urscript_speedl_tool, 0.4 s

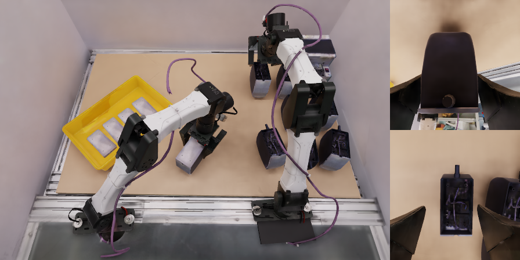R 263 695 684, 0 80 60, 100 -1 0, 84. L -4 765 336, -9 99 -12, 82 1 -57, 79. Camera 842, -1 88 47, 100 1 0

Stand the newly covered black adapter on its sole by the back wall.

speedl(in_tool([-0.040, 0.013, 0.015, -0.03, -0.19, 0.05]), a=5) # right
rq_move(17) # right
speedl(in_tool([-0.002, 0.002, 0.003, -0.01, -0.01, 0.00]), a=5) # left
rq_move(140) # left
